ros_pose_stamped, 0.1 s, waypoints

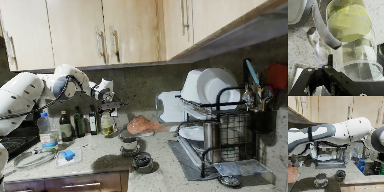R 696 469 187, 12 48 -87, -96 26 1, 74. Camera 80 -650 467, 69 72 -11, 71 -70 -7
pose: {position: {x: 0.6962, y: 0.4691, z: 0.1870}, orientation: {x: -0.587, y: 0.769, z: 0.157, w: 0.201}}
gripper: {position: 0.0741}

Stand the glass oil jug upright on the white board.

pose: {position: {x: 0.7037, y: 0.4619, z: 0.1975}, orientation: {x: -0.546, y: 0.797, z: 0.147, w: 0.212}}
gripper: {position: 0.0342}
